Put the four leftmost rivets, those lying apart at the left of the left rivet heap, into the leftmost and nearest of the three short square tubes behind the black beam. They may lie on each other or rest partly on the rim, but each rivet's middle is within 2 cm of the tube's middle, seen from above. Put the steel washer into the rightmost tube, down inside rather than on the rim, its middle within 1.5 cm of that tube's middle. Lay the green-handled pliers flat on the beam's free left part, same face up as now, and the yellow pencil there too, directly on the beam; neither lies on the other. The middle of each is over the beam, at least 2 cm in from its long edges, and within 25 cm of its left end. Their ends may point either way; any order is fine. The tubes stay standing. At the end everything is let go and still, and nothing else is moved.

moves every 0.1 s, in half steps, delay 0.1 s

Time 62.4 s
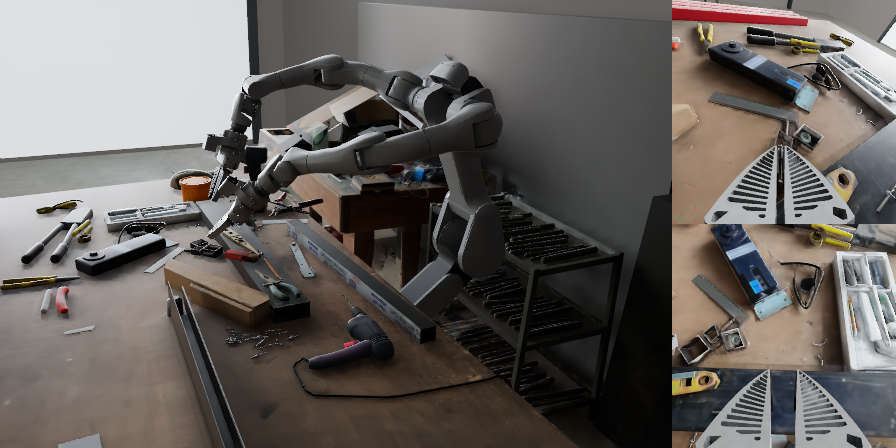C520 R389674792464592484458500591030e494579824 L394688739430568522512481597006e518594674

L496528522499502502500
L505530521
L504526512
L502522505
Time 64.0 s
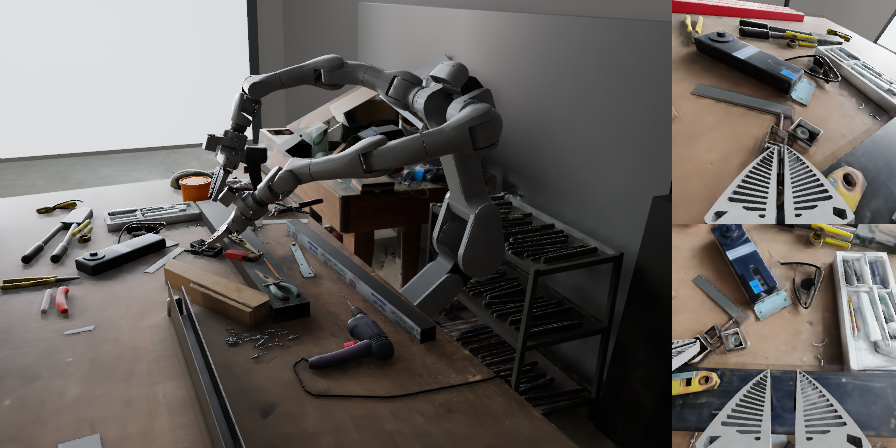C520 R389674792464592484458500591030e494579824 L392695742429567523514481597006e520598685

L507510498
L497496497
L494492498
L497496501
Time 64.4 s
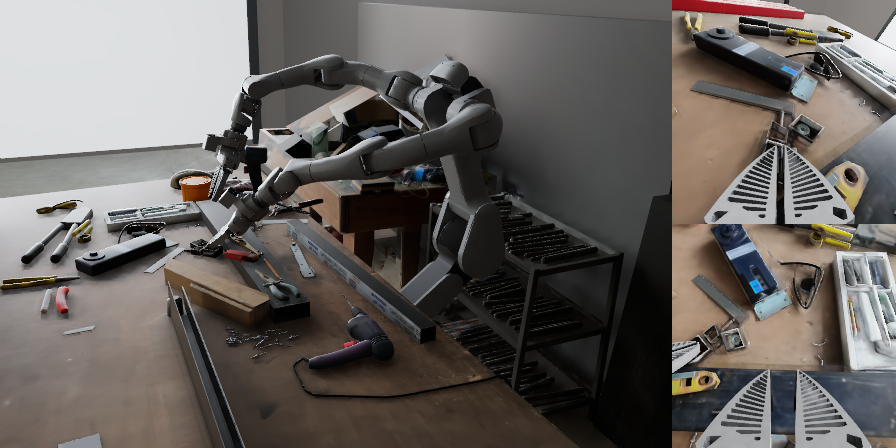C520 R389674792464592484458500591030e494579824 L393697742430567523513481597006e520599685

hold
hold
hold
L500500500500500500514
L500500500500500500507
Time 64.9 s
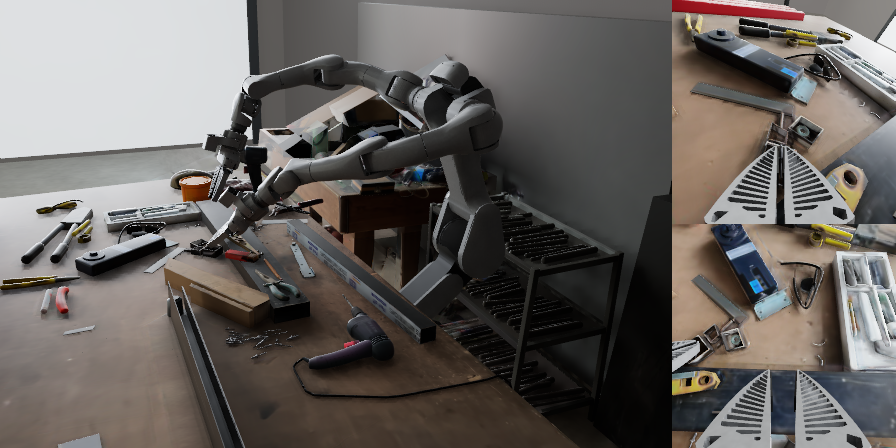C520 R389674792464592484458500591030e494579824 L393696742430567523513481597012e520599685

hold
hold
hold
hold
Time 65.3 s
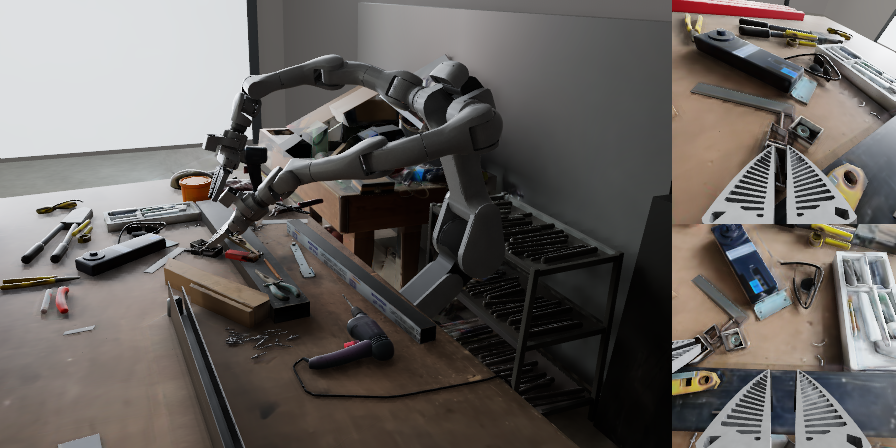C520 R389674792464592484458500591030e494579824 L393696742430567523513481597013e519598681

hold
L500476500
L501452498
L511438464501494498500
L523440432500490494500
L525458418498490493500
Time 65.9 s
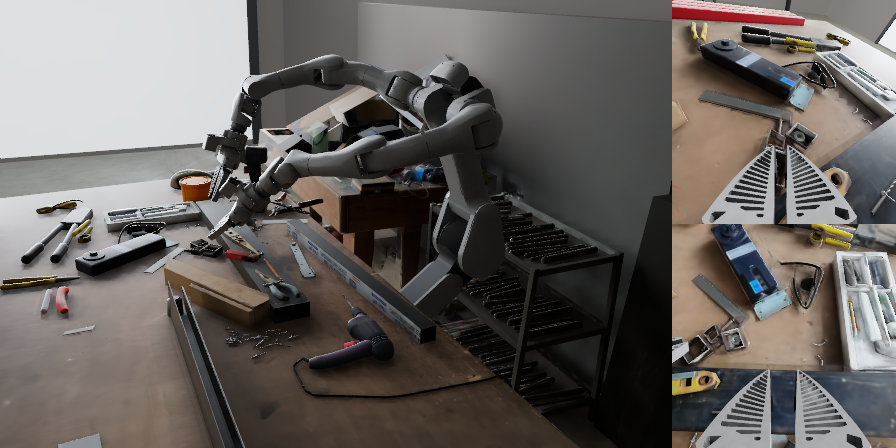C520 R389674792464592484458500591030e494579824 L396686738430568521510480598013e518596671

L525476420498490493500
L524486428500490494500e514510426
L526490429500490494500e516514433
L533506427497490490500
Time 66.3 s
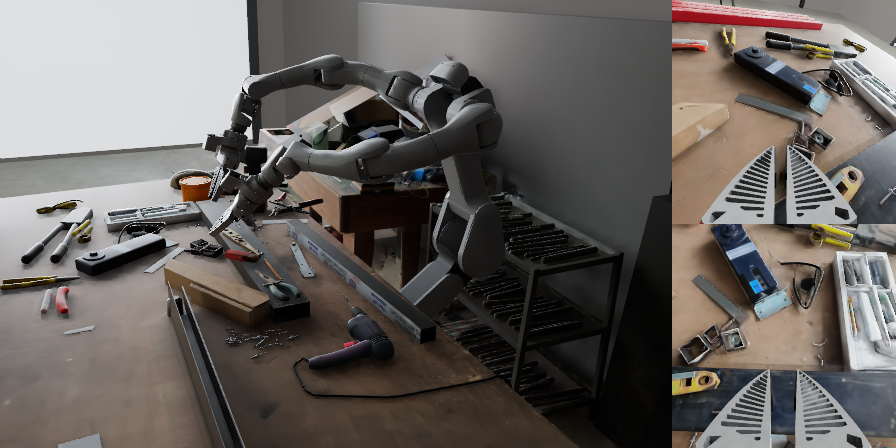C520 R389674792464592484458500591030e494579824 L400681723431571516502480598013e520595655

L531506431499488491500
L529502432499488491500
L531506431501490492500
L529506432500490494500
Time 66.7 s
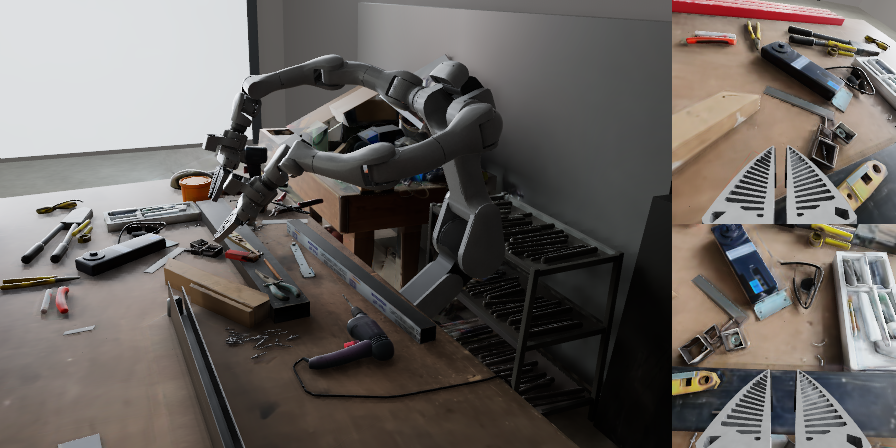C520 R389674792464592484458500591030e494579824 L406680710434575510494481598013e523595646

L530508430499490491500
L530506430499488491500
L529506432498490493500
L531506432500490494500
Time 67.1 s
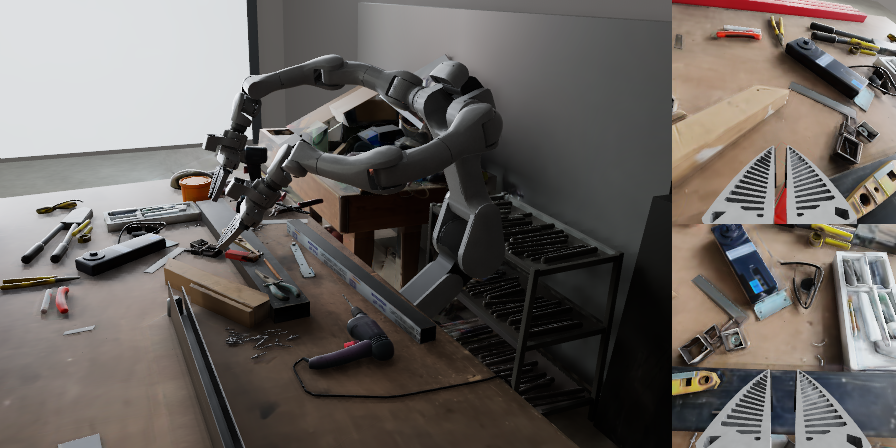C520 R389674792464592484458500591030e494579824 L411681697437578505486482597013e527595637

L532506429501490492500
L529506432501490492500e519474464
L529506432499490491510e518468468
L522492427499488496510
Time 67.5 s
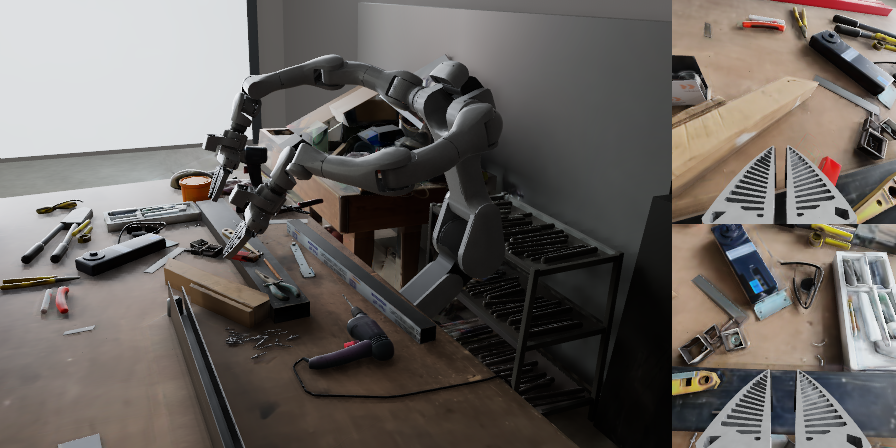C520 R389674792464592484458500591030e494579824 L418683682442581501478483596019e531593629

L523494430499488496506
L528500429500488494500
L528502429498488493500e520466473
L527502431498490493500e519458477
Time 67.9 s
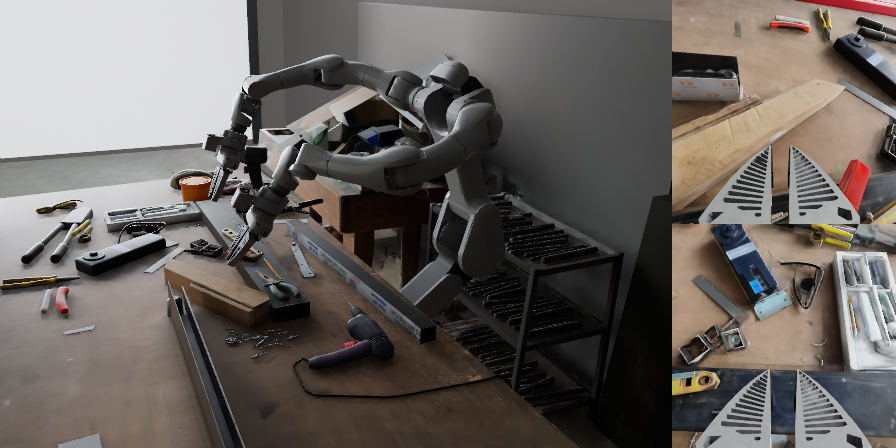C520 R389674792464592484458500591030e494579824 L423684670446584496470485594021e535590624

L519486430499490496500
L521488429501490496500
L529500432500490494500
L531502432499490491500e519468482
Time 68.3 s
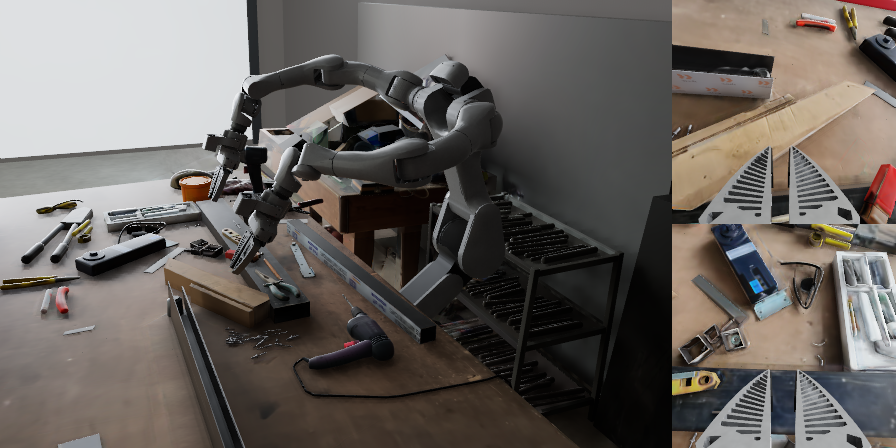C520 R389674792464592484458500591030e494579824 L427683657449586493463486592021e539584619

L529500432499490491500e518462485
L518488432499488496500
L521492431499488496500
L530500428500490494500
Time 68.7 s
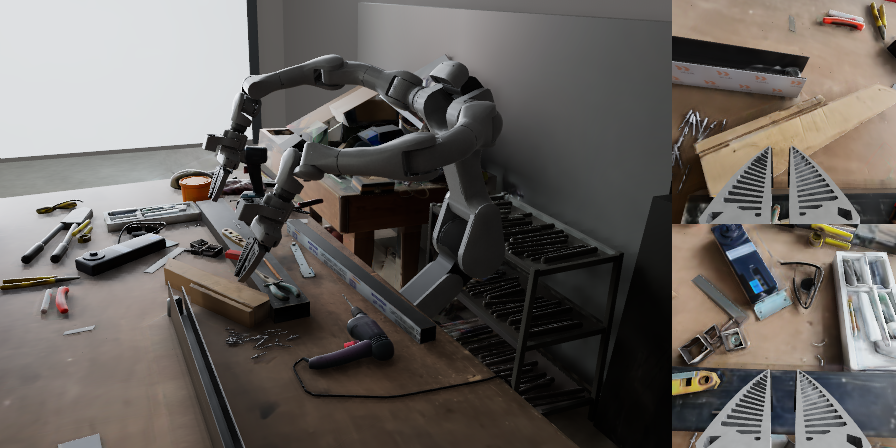C520 R389674792464592484458500591030e494579824 L432683644454588489456488589021e543580616

L530502430500490494500e519468488
L530502428500488494500e515464493
L518484428499488496500
L519488430499488496500
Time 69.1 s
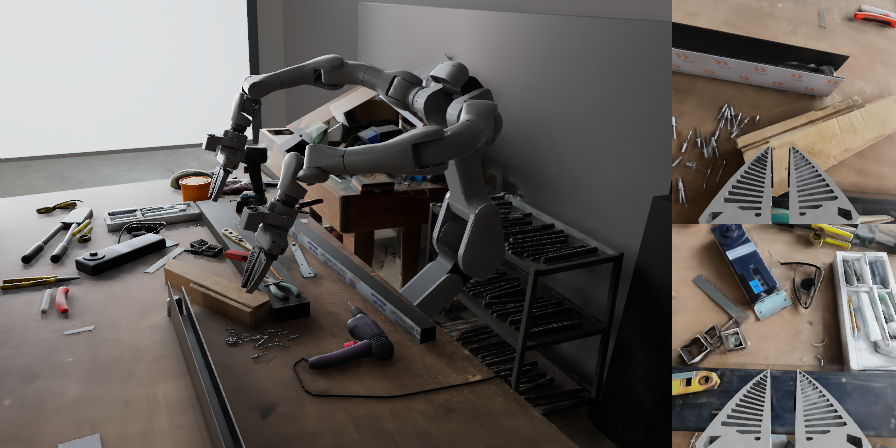C520 R389674792464592484458500591030e494579824 L438683630459590486450490586021e546576614

L528502434500490494500
L532506429499490491500e512478496
L531506432499490491500e507474498
L519496435499488496500
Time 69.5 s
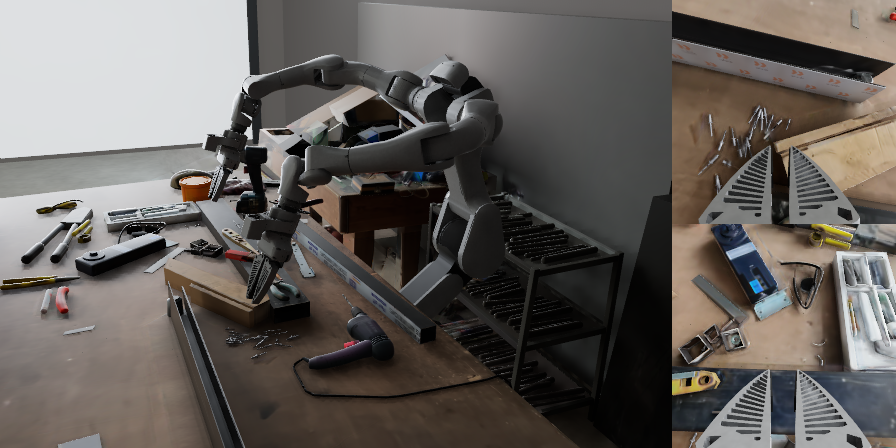C520 R389674792464592484458500591030e494579824 L444685617465592482443494582021e549573612

L524504434501488496500
L529514438502490494500
L529520438501490492500e496488505
L527522444501490492500e490486509
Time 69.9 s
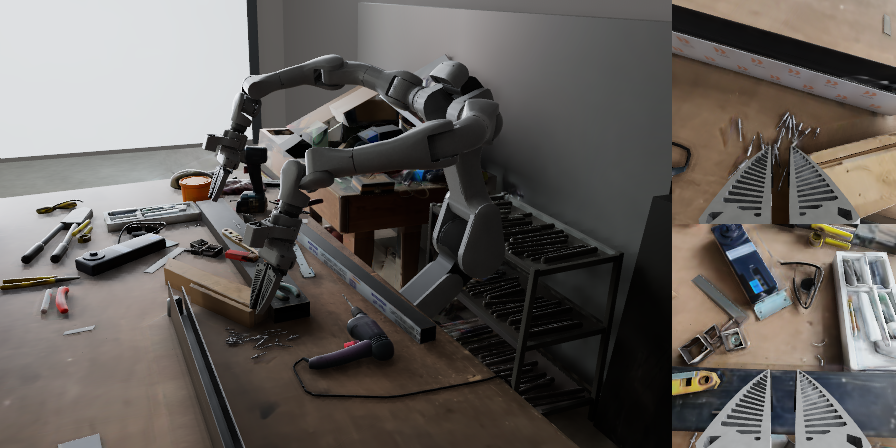C520 R389674792464592484458500591030e494579824 L450688604471593480437497578021e550572612

L513508453499492496500
L510506467501494498500
L513512475501496496500
L514516478501496496500
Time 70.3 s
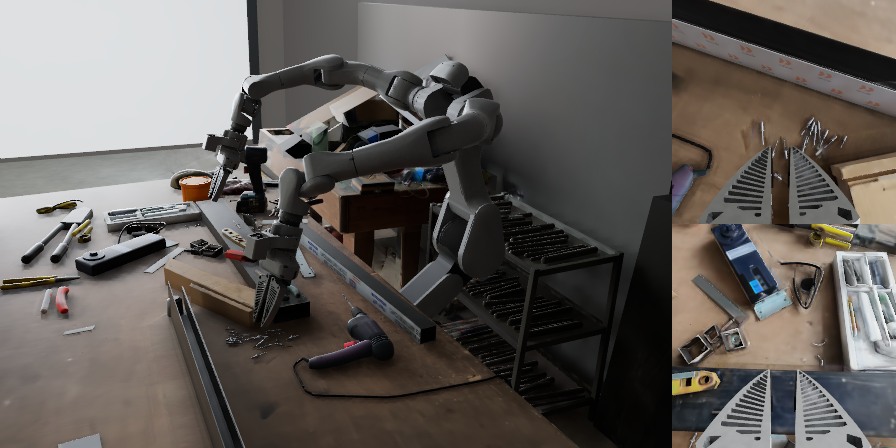C520 R389674792464592484458500591030e494579824 L451689595473594478433499575021e548571613

L512518483e490492509
L510516489501496496500e490488511
L496494488
L499498491
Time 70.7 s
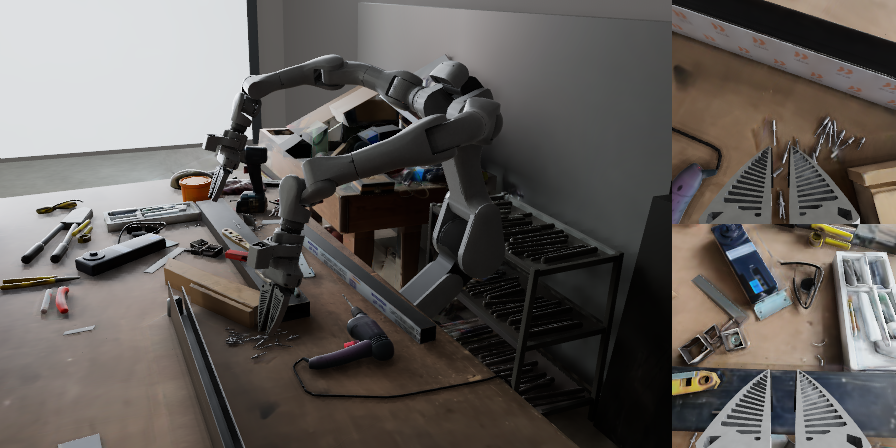C520 R389674792464592484458500591030e494579824 L453692592476594477432500573021e547570614

L505504491
L508506490501498498500
L509508488e491492507
L506508494e490490509
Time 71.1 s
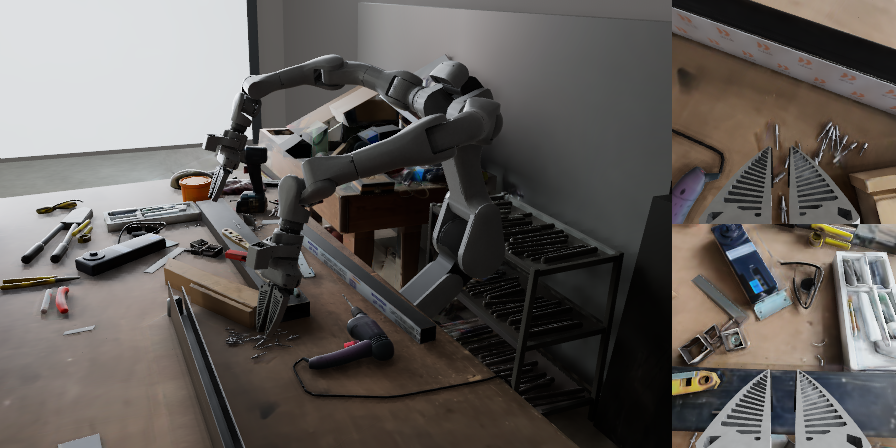C520 R389674792464592484458500591030e494579824 L455694590477595477431501572021e547570615

L494494498
L496494501
hold
hold
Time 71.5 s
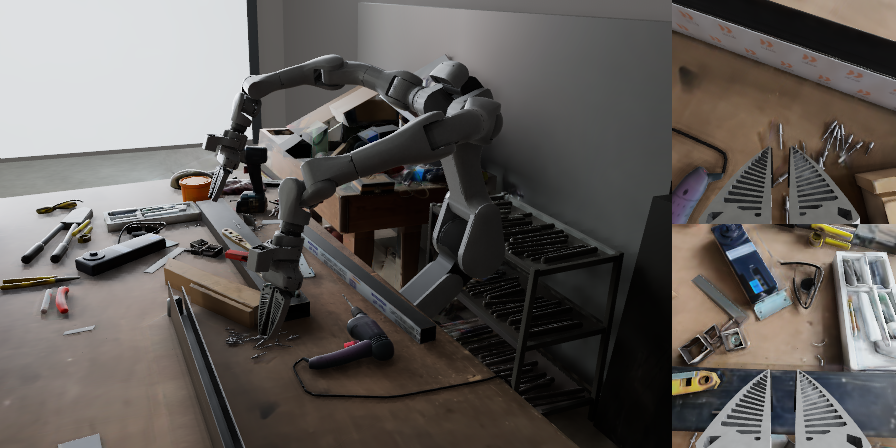C520 R389674792464592484458500591030e494579824 L455693589477595477431501573021e545569616

hold
hold
L488512491500498500495
L477524481500496500495
L473538475
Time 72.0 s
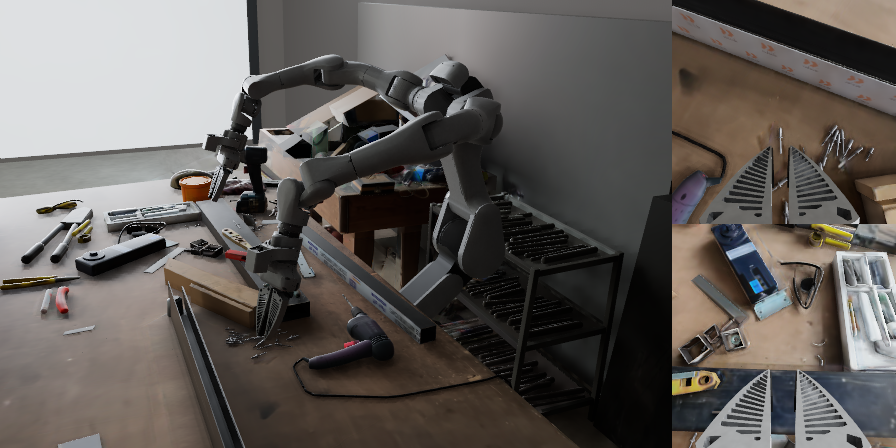C520 R389674792464592484458500591030e494579824 L451695586476594477430500571016e541572619

L471544475501498498500
L485538484
L498530499
L503520503
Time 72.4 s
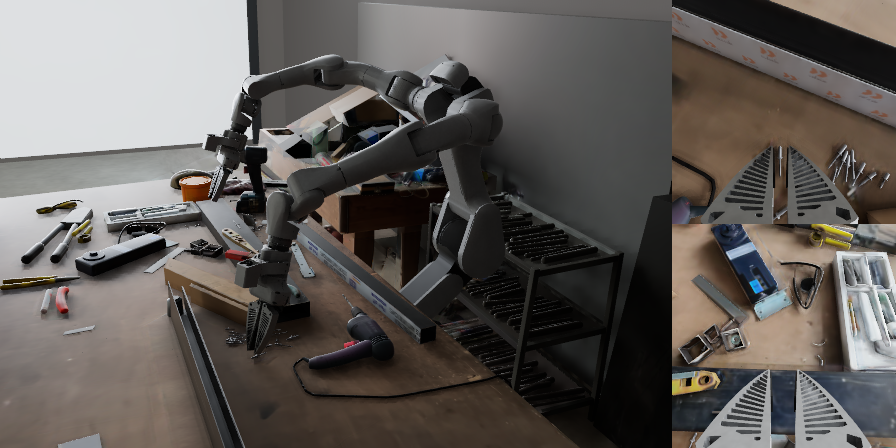C520 R389674792464592484458500591030e494579824 L448701584477595477429500570016e536577623

L504514501
L503510499
L503508499
L503508499
